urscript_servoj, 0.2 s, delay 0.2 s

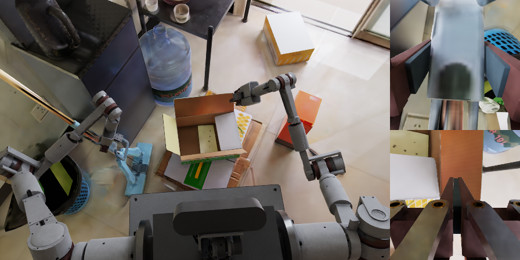R joints 142 -82 -109 -73 35 95 -76, 633 -159 329, 34 33 -88, 93 5 37, 0. L joints -141 -55 -37 105 -43 -122 -126, 460 396 344, 7 37 -93, -98 20 0, 45. Camera -31 40 1503, 41 -2 -91, -7 -100 -1
servoj([2.4802, -1.4298, -1.8945, -1.2719, 0.6099, 1.6584, -1.3218]) # right
rq_move(255) # right
servoj([-2.4574, -0.9564, -0.6490, 1.8390, -0.7535, -2.1356, -2.1929]) # left
rq_move(107) # left

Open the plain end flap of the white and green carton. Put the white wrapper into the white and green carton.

servoj([-2.4642, -0.9551, -0.6513, 1.8428, -0.7603, -2.1456, -2.1923]) # left
rq_move(255) # left
